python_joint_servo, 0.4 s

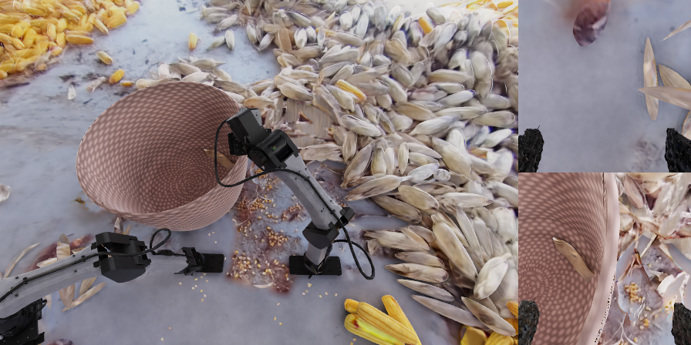R joints 46 99 129 -74 22 27, 327 23 388, 72 21 -66, 20 -97 -9, 84. L joints 120 105 117 -83 0 -1, -198 571 250, -16 27 -95, 86 51 0, 78. Camera -130 -38 954, 50 3 -86, 2 -100 -2
right.servo_j([0.802, 1.726, 2.243, -1.296, 0.387, 0.474])
right.gripper.move(0.084)
left.servo_j([2.095, 1.831, 2.039, -1.450, 0.002, -0.024])
left.gripper.move(0.078)

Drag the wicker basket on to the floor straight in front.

right.gripper.move(0.085)
left.servo_j([2.100, 1.852, 2.036, -1.456, 0.002, -0.001])
